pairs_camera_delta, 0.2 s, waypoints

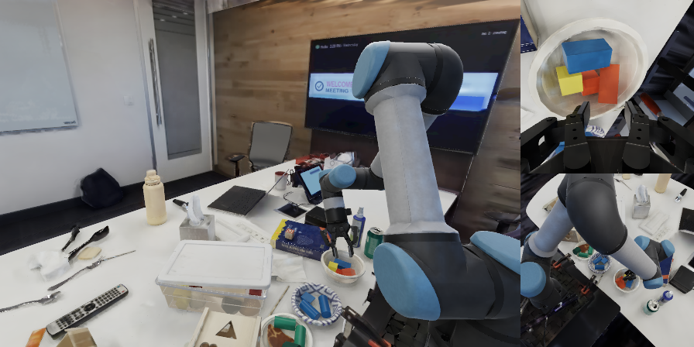R 294 281 895, 11 96 -27, 87 -22 -44, 42. Camera 662, 3 -94 -34

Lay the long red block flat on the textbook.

position x=+2 y=+2 z=-1 rotation rx=-0.8 ry=+0.1 rz=+0.1 grip=+1
